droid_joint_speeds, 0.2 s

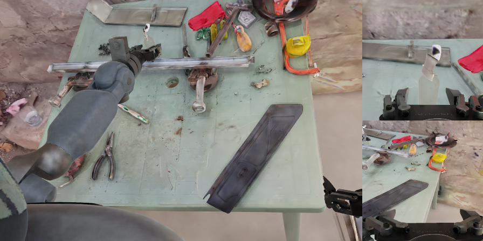R joints -118 70 70 136 26 -28 -30, 305 -328 184, 79 22 -57, 27 -96 1, 103. L joints 18 -77 4 -46 -36 18 -11, 820 179 51, 87 -5 -49, -7 -100 -1, 63. Camera -9 -200 850, 54 25 -81, 9 -97 -24

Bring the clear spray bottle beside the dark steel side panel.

[0.00, 0.00, 0.00, 0.00, 0.00, 0.00, 0.00, 0.00, -0.02, 0.00, 0.02, 0.07, 0.00, -0.07, 0.07, 0.79]
